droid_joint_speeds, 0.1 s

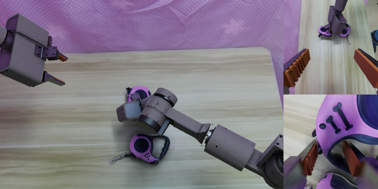R joints 0 113 -36 -96 -65 -137, 472 34 50, 20 31 -93, 29 -92 -24, 31. L joints 151 -107 -33 -121 -118 -89, 475 202 348, 0 -56 -83, -100 1 0, 61. Camera 86 4 1069, 41 0 -91, 0 -100 0

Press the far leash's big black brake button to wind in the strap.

[-0.05, -0.04, -0.08, -0.10, 0.03, 0.03, 1.00, 0.00, 0.00, 0.00, 0.00, 0.00, 0.00, 0.09]
